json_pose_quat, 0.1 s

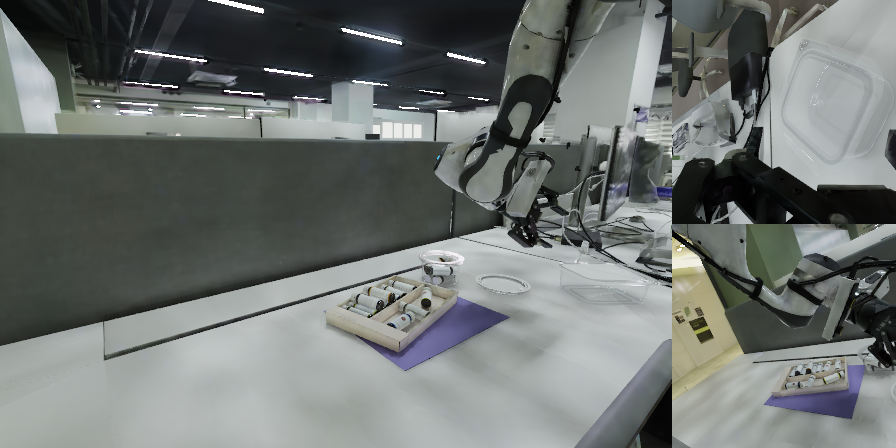R 474 -369 174, -54 -67 -51, 6 57 -82, 83. Camera 149 525 361, 80 -57 -21, -58 -81 -1
{"arm": {"position": [0.474, -0.369, 0.174], "rotation": [0.239, -0.155, -0.854, 0.436], "gripper": 0.083}}

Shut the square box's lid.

{"arm": {"position": [0.473, -0.370, 0.174], "rotation": [0.238, -0.154, -0.854, 0.437], "gripper": 0.082}}
